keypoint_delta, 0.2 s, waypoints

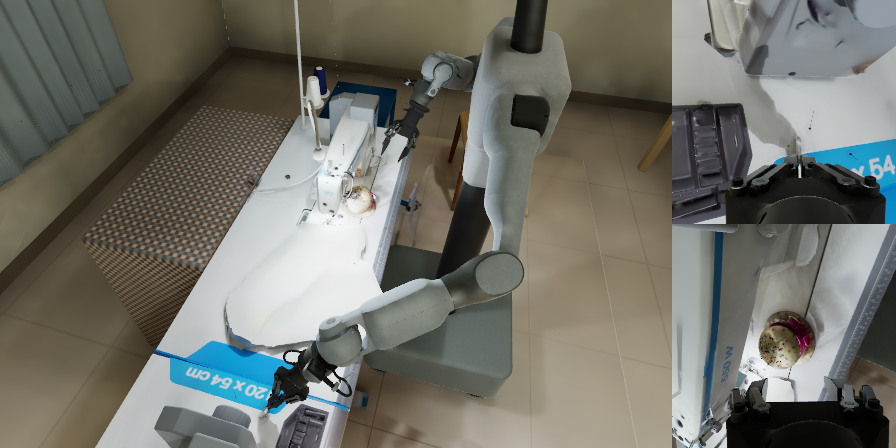R 183 879 1139, -43 85 -31, 89 45 -1, 66. L -162 1046 384, -59 77 -23, -77 -46 45, 5. Camera 1068, 0 73 69, 100 0 0

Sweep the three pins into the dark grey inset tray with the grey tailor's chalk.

R500500499496499501504503500 L500504500504502498496497503
